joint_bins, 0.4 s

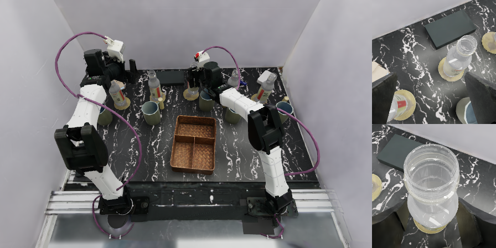R joints 29 132 107 8 -1 1, 590 13 155, 84 46 -29, 48 -88 -1, 60. L joints 7 103 92 -13 28 12, 528 308 250, 86 -36 -37, -38 -93 1, 90. Camera -98 44 853, 50 1 -86, 1 -100 -1

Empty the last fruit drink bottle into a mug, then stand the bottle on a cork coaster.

128 128 128 128 128 128 54 128 128 128 128 128 128 254
